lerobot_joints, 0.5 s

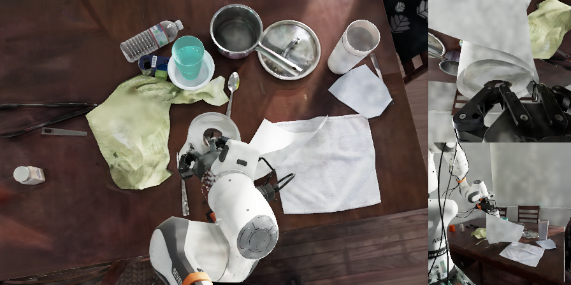R joints 63 -14 -44 -154 27 183 -39, 521 164 296, 54 31 -78, -50 87 0, 32. Camera 371 123 1195, 17 1 -99, 6 -100 0
{"j1.pos": 63.4, "j2.pos": -13.6, "j3.pos": -43.8, "j4.pos": -154.1, "j5.pos": 27.3, "j6.pos": 183.2, "j7.pos": -39.4, "grip.pos": 38}

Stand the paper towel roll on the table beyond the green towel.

{"j1.pos": 28.7, "j2.pos": -24.0, "j3.pos": -12.6, "j4.pos": -147.8, "j5.pos": 11.8, "j6.pos": 163.2, "j7.pos": -22.6, "grip.pos": 0}
